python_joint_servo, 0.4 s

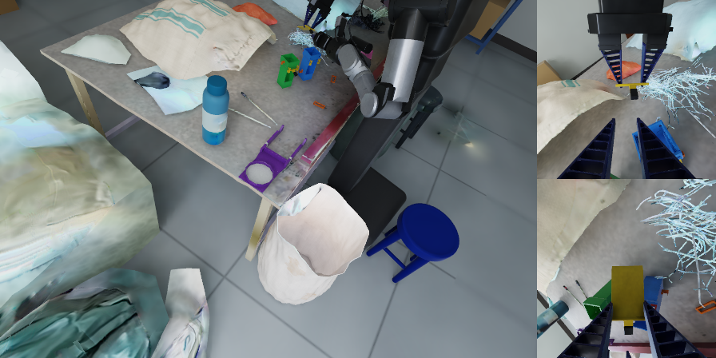R joints -59 -24 27 -79 -60 89 -22, 445 -7 199, 12 40 -91, -40 -82 -41, 39. L joints 15 24 -33 -128 -24 22 83, 362 51 212, 87 -43 -23, -49 -78 -38, 29. Camera -246 1158 868, 29 -51 -81, -72 -67 17
right.servo_j([-1.035, -0.419, 0.473, -1.375, -1.054, 1.553, -0.389])
right.gripper.move(0.039)
left.servo_j([0.266, 0.412, -0.583, -2.237, -0.418, 0.384, 1.451])
left.gripper.move(0.029)

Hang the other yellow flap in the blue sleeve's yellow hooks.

right.servo_j([-1.064, -0.390, 0.475, -1.317, -1.035, 1.544, -0.341])
right.gripper.move(0.000)
left.gripper.move(0.028)
